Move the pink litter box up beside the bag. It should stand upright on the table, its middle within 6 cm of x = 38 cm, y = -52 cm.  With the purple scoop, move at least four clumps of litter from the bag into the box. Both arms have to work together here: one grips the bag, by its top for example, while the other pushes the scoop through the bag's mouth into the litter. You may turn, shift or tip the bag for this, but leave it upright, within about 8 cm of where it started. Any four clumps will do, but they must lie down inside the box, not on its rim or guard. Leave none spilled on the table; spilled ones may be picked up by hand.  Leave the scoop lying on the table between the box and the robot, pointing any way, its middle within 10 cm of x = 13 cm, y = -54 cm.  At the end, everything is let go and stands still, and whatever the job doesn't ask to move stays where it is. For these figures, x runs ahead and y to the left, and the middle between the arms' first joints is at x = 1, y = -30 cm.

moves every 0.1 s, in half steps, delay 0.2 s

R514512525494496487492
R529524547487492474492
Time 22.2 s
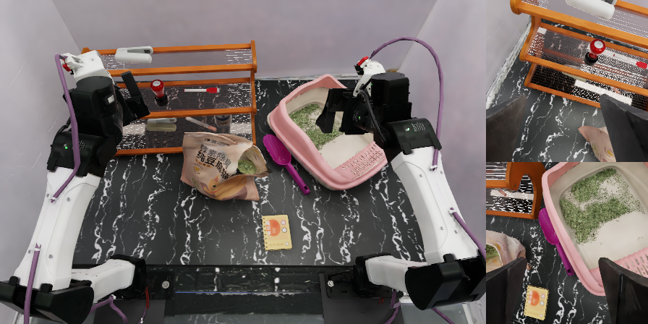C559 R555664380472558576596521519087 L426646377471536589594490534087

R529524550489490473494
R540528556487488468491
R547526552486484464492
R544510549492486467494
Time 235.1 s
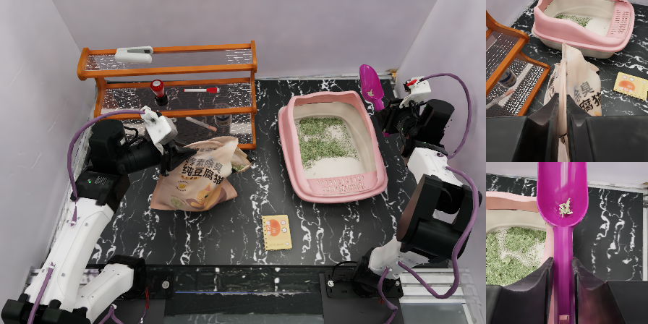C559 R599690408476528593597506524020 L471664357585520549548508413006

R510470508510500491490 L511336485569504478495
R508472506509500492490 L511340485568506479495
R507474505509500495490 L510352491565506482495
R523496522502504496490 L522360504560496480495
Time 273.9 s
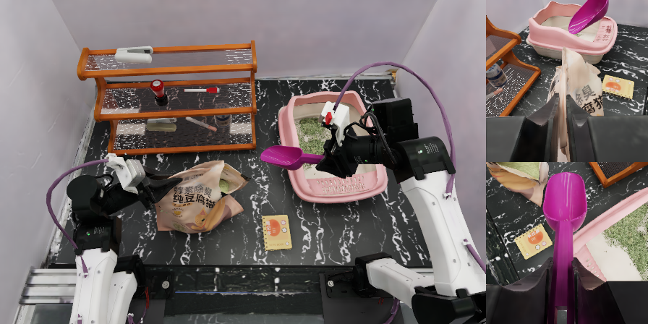C559 R542666349428560536544500590020 L462671342588499548548507413007

L544382504538516530494
L531386499535526530494
L522390488536536527494
L513398485536540522494
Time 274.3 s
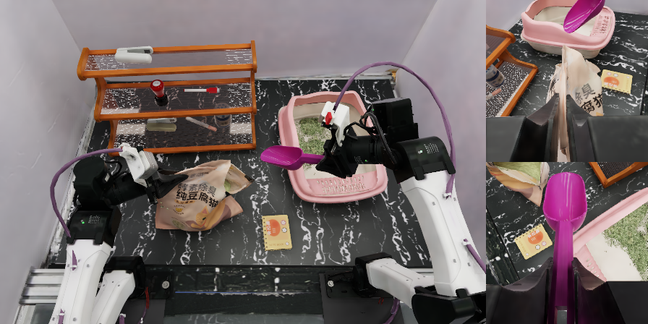C559 R542666349428560536544500590020 L467668343589511543543509410007

L515400481540544517494
L519400480543540509494
L521400481545536499494
R498506489497492500490 L522404483547530492494
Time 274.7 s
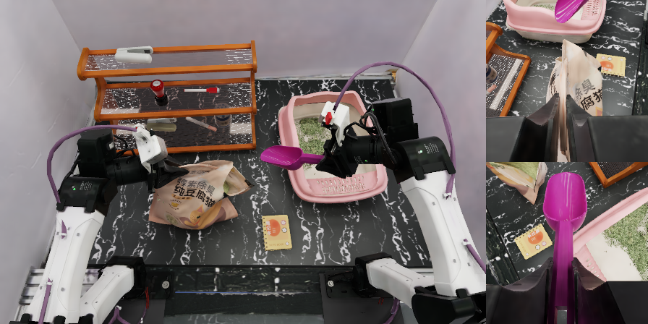C559 R542666349428560536544500590020 L467666345590528533531509406007

R497510479493486498490 L522406485546526488494
R499514472490480498490 L520418490539522486494
R496516466487476501490 L519428491535518487494
R495512464489474502490 L517440492527516489494
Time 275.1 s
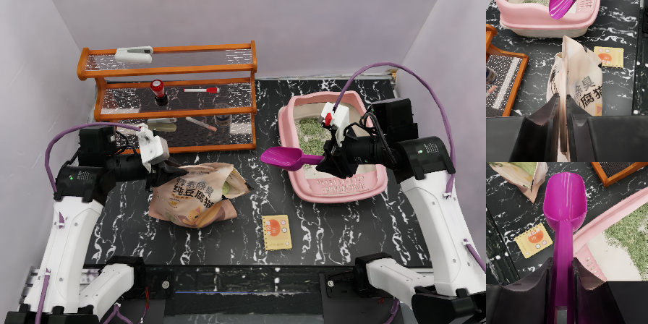C559 R542667349428561534543500590020 L467666344591531529526512404007

R495508464489474502490 L516452491523514490494
R495506464490474504490 L516462491519514491494
R493504466490476504490 L513472491515512492494
R494502470493480504490 L513474491515512492494
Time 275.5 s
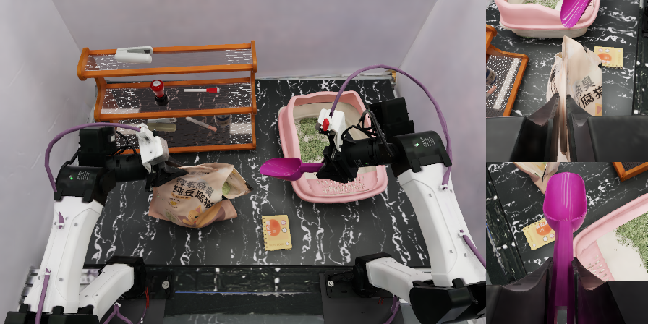C559 R542669346427564524535505594020 L467666344591531529526512404007

R494500473493482504490 L513480491512512495494
R493500474493482504490 L512486489509510495494
R493500474491482505490 L510492491506510495494
R494502473490482507490 L513496491506510495494
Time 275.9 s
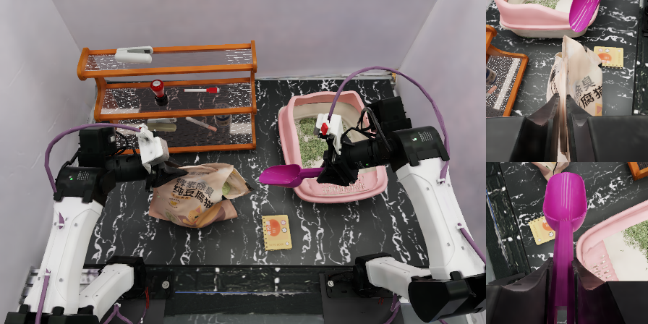C559 R542671343426565517528508596020 L467666344591531529526513404007

R494502473490482507490 L517500492506510495494
R494500473490482507490 L519502494506510495494
R494496476491486505490 L519494494509510495494
R492494480494490505490 L519478494513510494494
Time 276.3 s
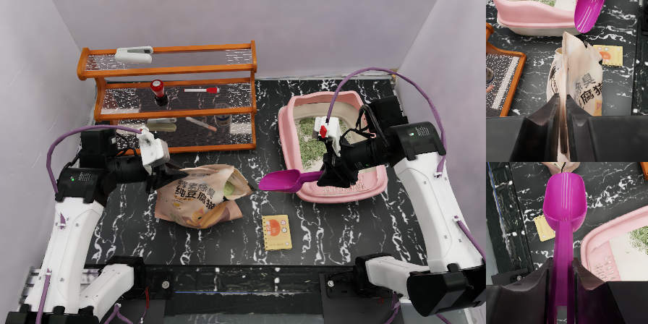C559 R542672341426566510523511597020 L467669343591532528526511404007

R494492481495492507490 L517474495513510494494
R492492483495494507490 L517474495513510494494
R492492483495494507490 L516474497513510494494
R494492484495494507490 L516474497513510494494
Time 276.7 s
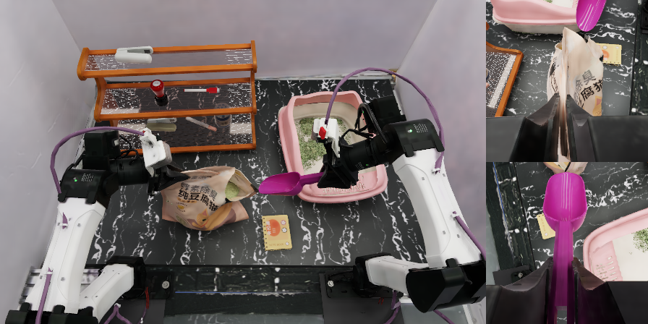C559 R542673341426566507520512597020 L467670343591532527526510404007

R494492487495496507490 L516476497513508494494
R496494490497496506490 L511476498513508494494
R497496494 L510476499510506493494
L504478502509504495494
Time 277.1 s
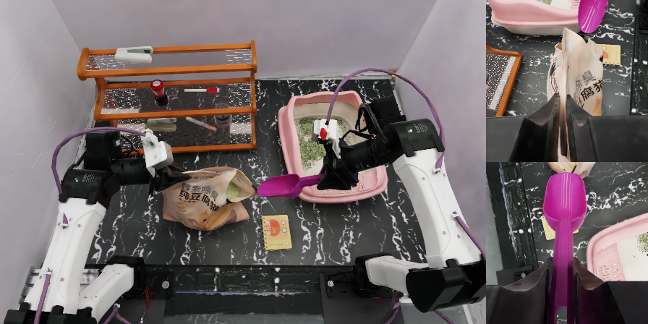C559 R541672339424565505518514597020 L468670343591532526524511404007

L504478502509504495494
L504480502509504495494
R501502504 L504480502509504495494
R501502504 L504480502509504495494
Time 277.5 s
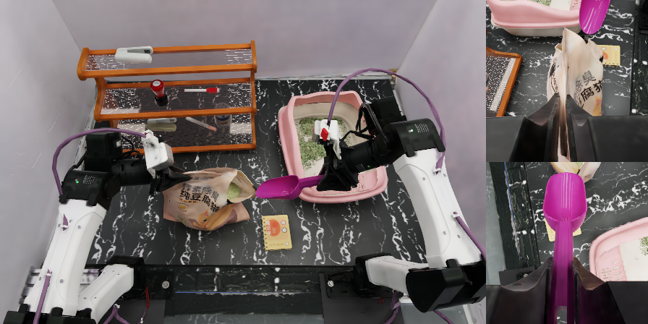C559 R541671338423564503516515598020 L468670342591532526524511403007

L504480502509504495494
L504480502509504495494
L504480502509504495494
L504480502507504496494
L504482502507504496494
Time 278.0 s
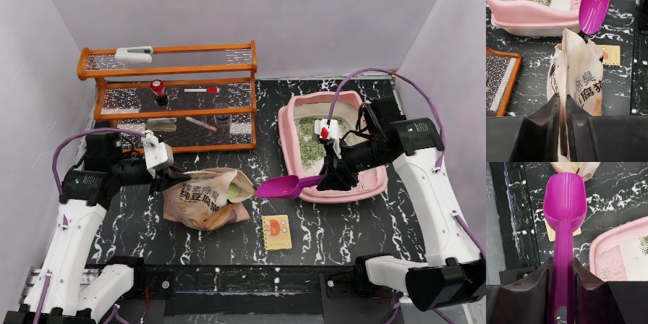C559 R541672338423564503517515597020 L468670342591531526524512404007

L503484500506504495494
L503486497504504496494
L501490499
L503492497
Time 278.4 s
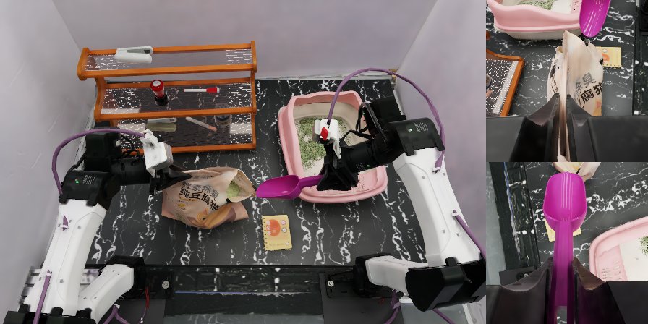C559 R541672338423564503517515597020 L469669343592530526523513404007

L500494500
L500494500
L499494501
R501492499 L499488499500500503494
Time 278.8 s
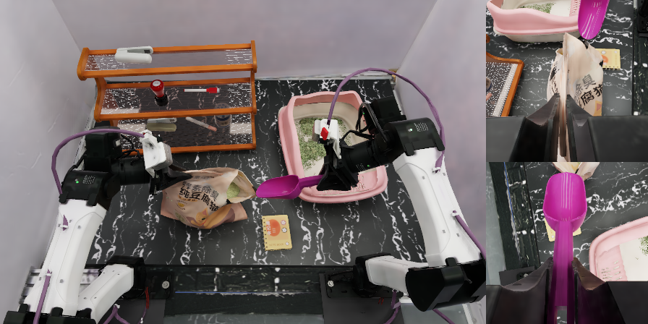C559 R541671339423564503517515597020 L469668342593529525522514403007

R502482496 L497482497
R502474496499502499490 L496476496500498506494
R502472493 L493474493500498508494
R496482490493504495490 L490478492498496513494
R494490487492504494490 L486486494495494518494
R490500483492504494490 L482496495495492524494
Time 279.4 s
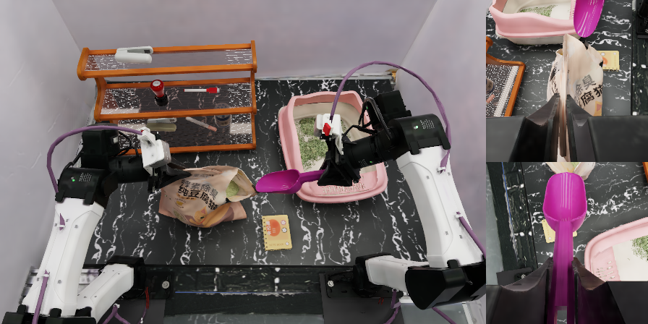C559 R541667340423563506517511598020 L469664342593529525521515403007

R490506483493504493490 L479504495494492527494
R489508485496506493490 L476514495496490531494
R491510487498506491490 L475522499496488531494
R491512487499506490490 L476528500497488530494
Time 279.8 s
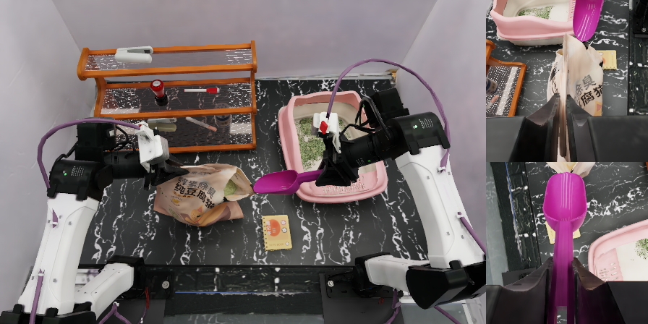C559 R539665338423564505517513598020 L469660341592532523519516403007

R492516488498506491490 L477532502497488527494
R492520488496506490490 L480534505497490524494
R493520490496506490490 L480534505498490521494
R492520488496506490490 L483534505499492520494
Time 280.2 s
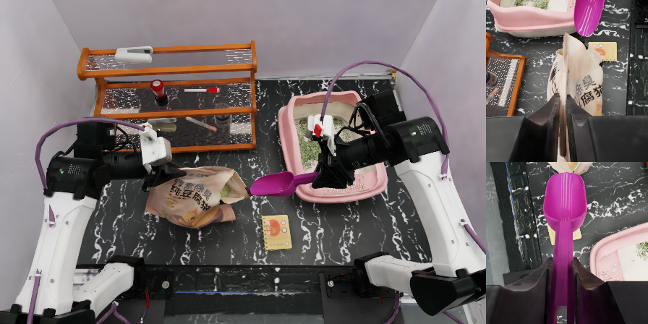C559 R536665337424565506517512598020 L468661340589538524519516403007

R492520488498506491490 L484534506499492517494
R496518493498506491490 L484534506499492517494
R500516497497506494490 L483534505498490518494
R503514500497506494490 L483534505496490517494
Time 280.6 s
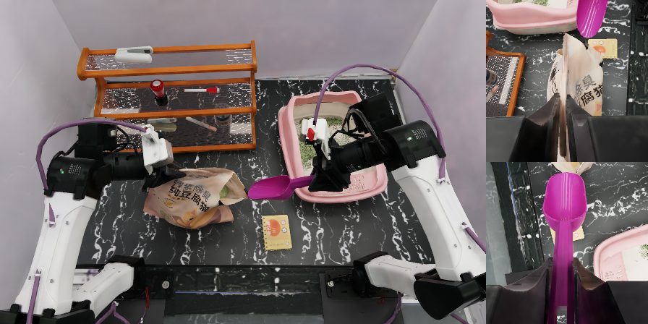C559 R535666335426567505517512598020 L467661340589539524519517403007

R504514502499504496490 L483534505496490517494
R504514499499504496490 L483532505496490517494
R504514499499504496490 L483532505498490515494
R504512499 L484530503496492514494
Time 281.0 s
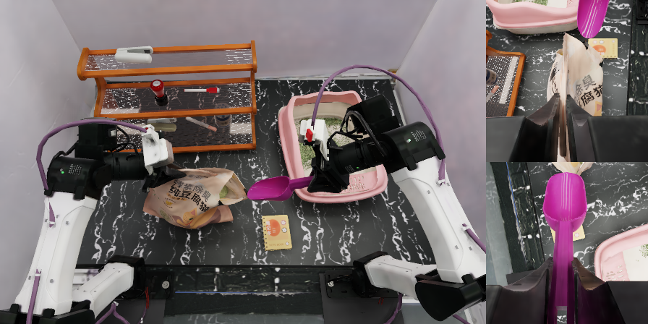C559 R534666335426567506518512598020 L467661340588540525519517403007

R501508499 L487524504497494511494
L491516502497494508494
L491512502498496507494
L493512504497496506494
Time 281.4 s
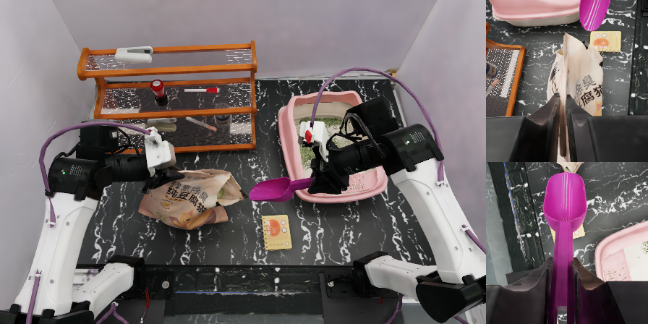C559 R535668335428569506520512597020 L466664340586543526520518404007

L493512504497496506494
L493512504497496506494
L493512504497496506494
L493512504497496506494
R483496505497504494490 L496510504497496506494
R466494510496508487490 L496510504
R450490513497508484490 L496510504
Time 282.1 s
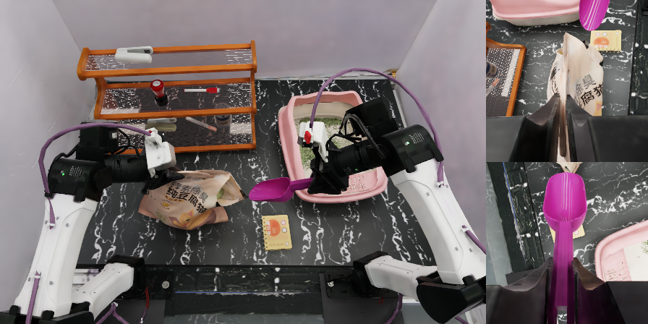C559 R535668335428569507521512597020 L466664340586544526520518404007

R444484521498510483490 L496510504
R443480527499512484490 L497510503
R442478526501512483490 L497510503
R445484526499508487490 L497508503
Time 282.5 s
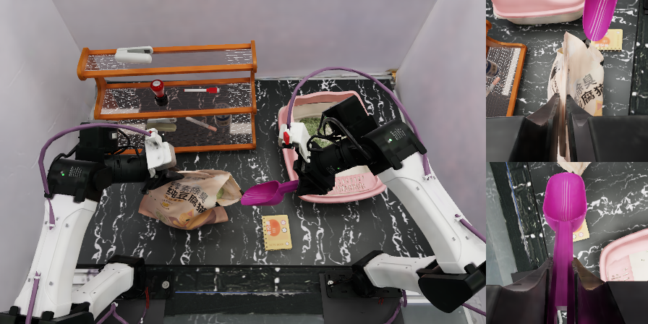C559 R527668334433574503520514597020 L466664340585544527521519404007

R451492526496506490490 L499508501
R471498521497506494490 L500508500
R475500520496504496490 L500506500
R477496516497504497490 L501506499
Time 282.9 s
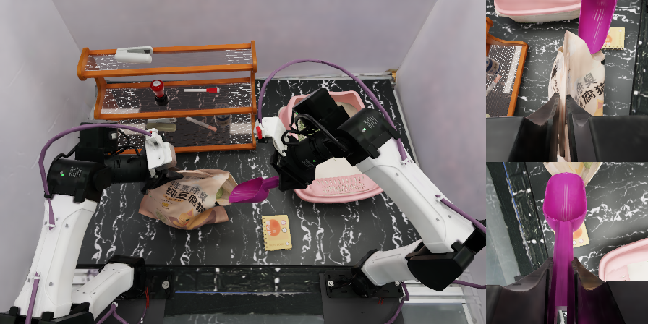C559 R518666336438579502521514597020 L465664340585545528522519404008

R471492516497500497490 L501504499
R478496515 L502504496
R484496512 L502504496
R487498509497502497490 L502502496
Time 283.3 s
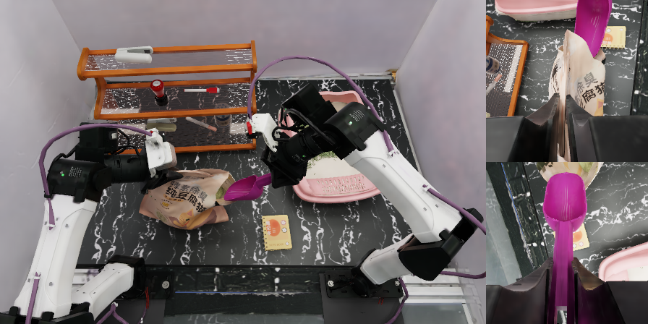C559 R514667338439580501522516596020 L465664340584546529522520404008

R484494509 L502502496
R481496509497500497490 L502502496
R483498510496500496490 L502502496
R487496509 L503502494
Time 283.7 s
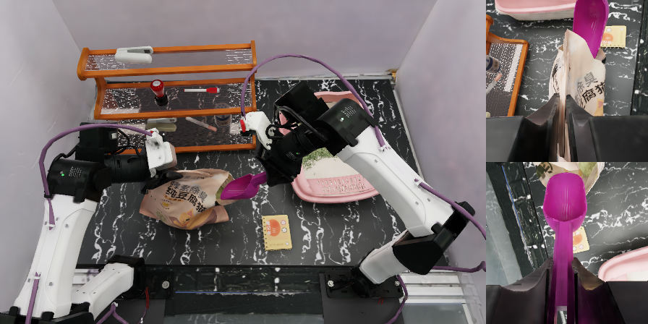C559 R512667339440580500522517596020 L465664340584546529522520404008

R493496507 L503502494
R499496501 L502502496
R501494501 L502502496
R501494501 L503502497
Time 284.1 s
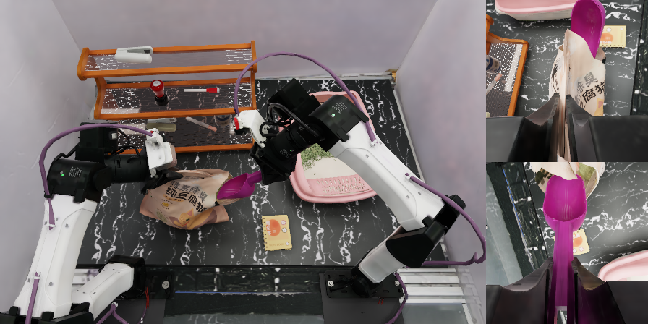C559 R510668340441581498522518596020 L465664340584546529522520404008

R501494501
R500496503
hold
L503494497
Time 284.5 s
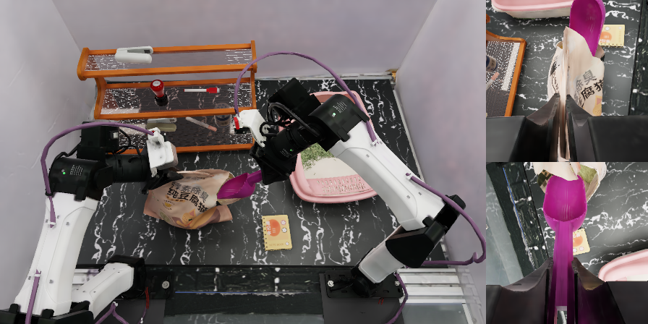C559 R510667340441581499522518596020 L465666340584547528522518404007

L503492497
L503492497
L503492497
L503492497
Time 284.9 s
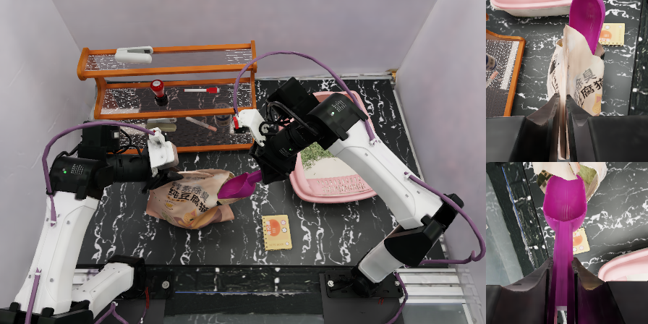C559 R510667340442581498523518596020 L465666341583548528522518404007

R496502501499502499490 L503492497
R493506504497502497490 L503494497
R488508505496504496490 L503494497
R491510505496502496490 L503494497
R491510505496502496490 L503494497
R491508505496504496490 L501494499
R487508506496504496490 L503494500
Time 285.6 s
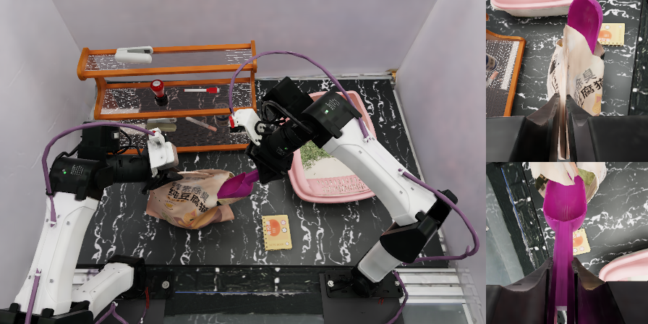C559 R508668341443582498524519595020 L465666340583548528522518404007

R486510505495504494490 L503494500
R487512506495504494490 L504494499
R487512506493504495490 L504494499
R493508504496502496490 L504494499
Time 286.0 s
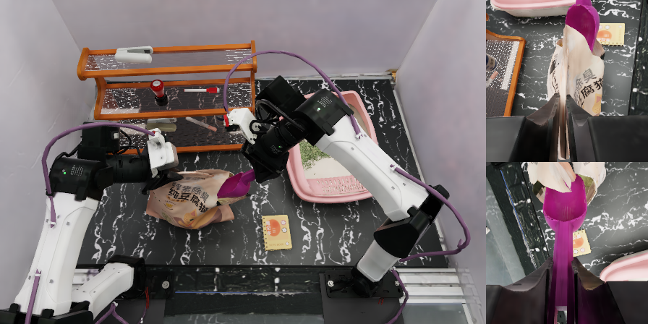C559 R506670342445583497525520595020 L465666340583548528522518404007

R493508504 L504494499
R491508502496500498490 L504494499
R490508504 L504494499
R487510504 L504494499
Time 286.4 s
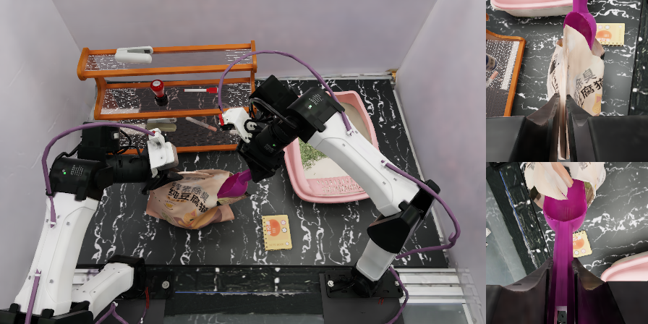C559 R504671343446584496527522594020 L465666340583548528522518404007

R486512505494500500490 L503494500
R486510502 L503494500
R483510505494500500490 L501494499
R483510505 L503494500
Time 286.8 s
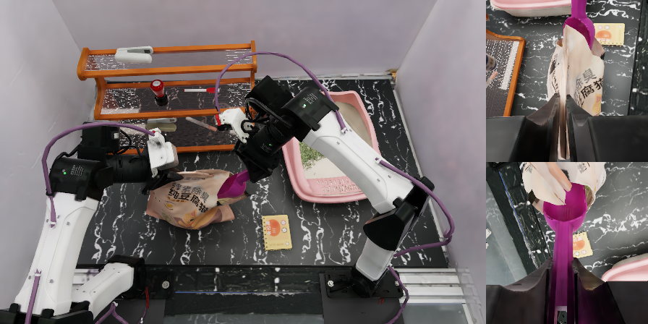C559 R503673343447585495527523593020 L465666340583548528522518404007

R480508505 L503494500
R483510502 L503494500
R483510502497500503490 L503494500
R483510505 L501494501
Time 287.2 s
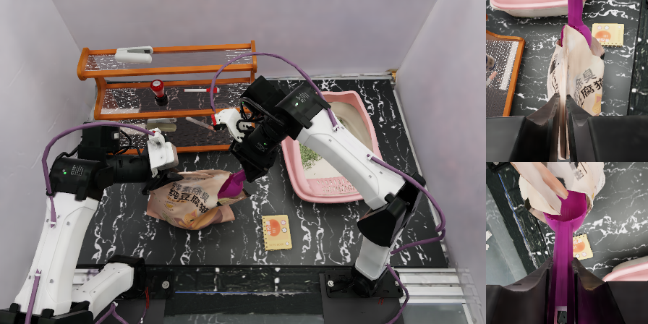C559 R501674344448585493528524593020 L465666340584547527522517404007

R481512506 L501494501
R480516505497500506490 L501494501
R481516503 L501494501
R481520503 L501494501
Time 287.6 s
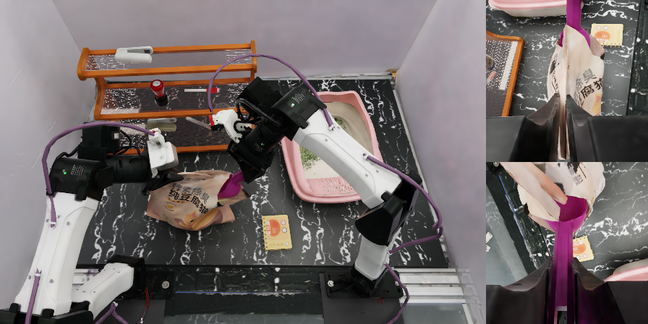C559 R500675344448585493529525592020 L465666340584547527522517404007

R480524505 L501494501
R481524503 L501494501
R481524503497498503490 L501494501
R481524503 L503494500
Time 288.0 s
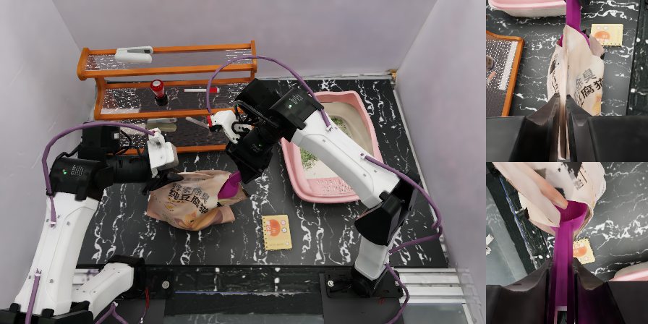C559 R498676344448585492529526592020 L465666340584547527522517404007

R484522503 L501494501
R487520504 L501494501
R491518502 L501494501
R494518503 L501494501
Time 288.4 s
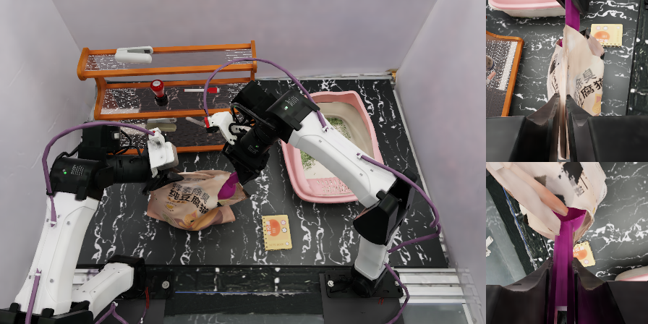C559 R497678345448585492528526592020 L465666340584547527522516404007

R494518503 L501494501
R494518503 L501494501
R500500500 L501494501
R500500500 L501494501
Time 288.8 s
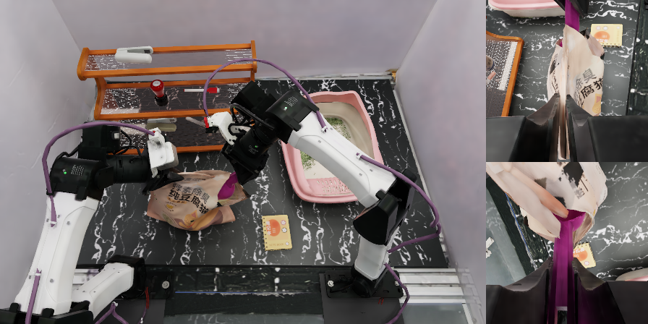C559 R496678345447584492528527592020 L465666340584547527522516404007

L501494501
L501494501
R501500501501500501490 L500500503500498503494
R500500503501498504490 L500506503497494508494
R506502503501498510490 L503512506494492517494
R511504503501496513490 L508518506489490524494
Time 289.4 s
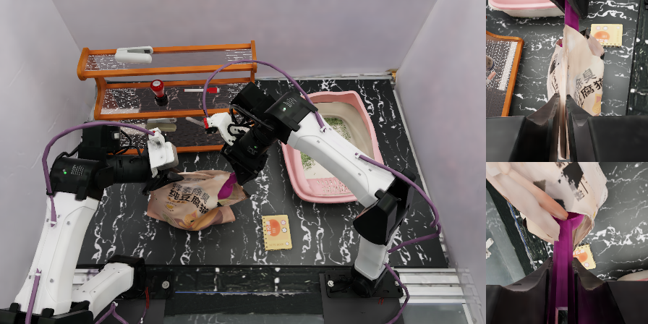C559 R496679345447584491528527592020 L465666340584547527522516404007

R517500504501496518490 L514528504483488532494
R521492511503494524490 L514540504477484537494
R523488514504494529490 L511552501472482544494
R526486517506494530490 L509566498468480548494
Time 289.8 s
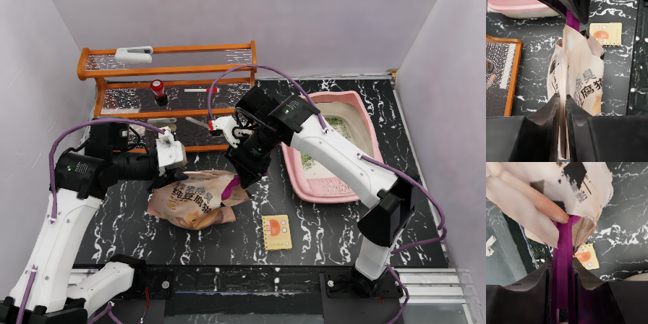C559 R498682344445583488527532591020 L469665340582551525518518403007

R525486518508494530490 L509572498467480547494
R519484518508494530490 L504576496467482544494
R509482516512494525490 L492580494467480541494
R503480516510494523490 L488582492469482534494
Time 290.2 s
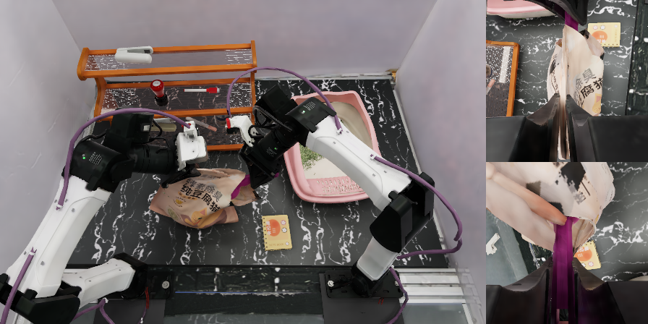C559 R504683344439577485525538589020 L477663341578558522515517403007

R502476514512494522490 L485582489469484528494
R501476513512494522490 L486582488470486527494
R502472511513496520490 L486582488471486518494
R504470504510496517490 L486580488474486510494
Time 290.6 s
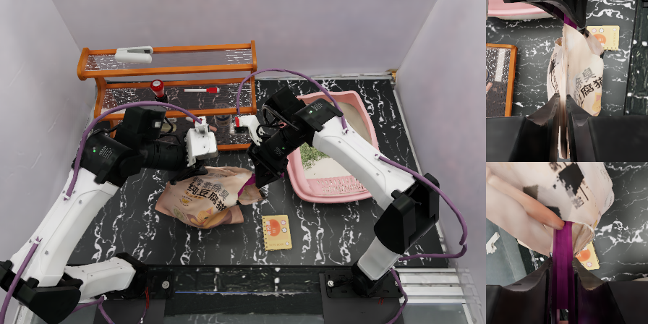C559 R507685346435575484524540589020 L480664342578559521515514402007

R500468503510496517490 L481580488477486505494
R497466503512496516490 L475578487477486502494
R494462503513494518490 L471568489478484509494
R493460501513494518490 L472554493482484516494
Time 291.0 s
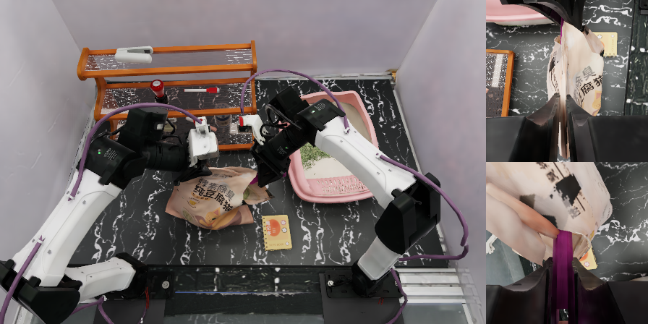C559 R508686347435574484524540588020 L482666343581555520515512402007

R491458502512494519490 L473548494483484520494
R491458502512496519490 L473548494483484520494
R491458502512496519490 L473548494483484520494
R490460501510496517490 L473548494483484520494
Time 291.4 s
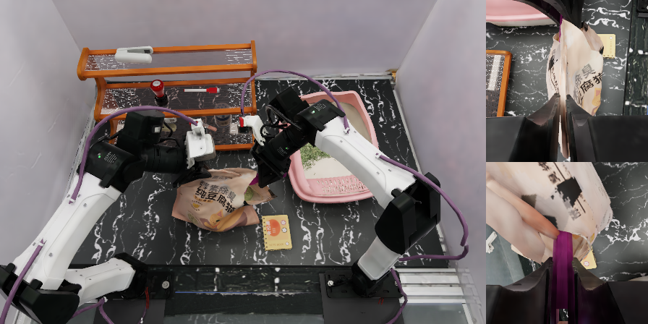C559 R508687347435574484524540588020 L481667342582554519516511402007

R487468501508496515490 L473548494483484520494
R485478498504496513490 L473548494483484520494
R482486498501496510490 L473548494485484519494
R485488498501496510490 L473546494485484519494
